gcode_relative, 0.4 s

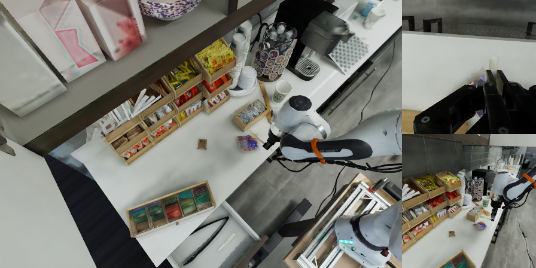R 487 23 113, 0 2 -100, -9 100 2, 9. Camera 390 517 1037, 33 -29 -90, -65 -76 0

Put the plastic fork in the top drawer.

G91 G1 X-4.1 Y119.3 Z7.6 A0.2 B-0.2 C26.9 S0.0
